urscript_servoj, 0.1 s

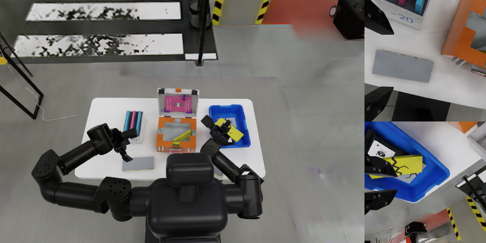R joints -20 -22 43 -110 90 89 69, 496 -282 173, 66 -39 -65, 39 -56 73, 27. L joints -70 79 -87 -121 29 47 -50, 343 296 122, -2 -28 -96, -97 -24 9, 101. Camera -129 30 1339, 49 -3 -87, -3 -100 2
servoj([-0.3432, -0.3826, 0.7574, -1.9123, 1.5700, 1.5568, 1.2114]) # right
rq_move(189) # right
servoj([-1.2202, 1.3810, -1.5229, -2.1141, 0.5092, 0.8224, -0.8771]) # left
rq_move(8) # left

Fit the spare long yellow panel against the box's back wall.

servoj([-0.3838, -0.3958, 0.6930, -1.9695, 1.5896, 1.3911, 1.4264]) # right
rq_move(167) # right
servoj([-1.1646, 1.4212, -1.6149, -2.1811, 0.3028, 0.7387, -0.8394]) # left
rq_move(11) # left
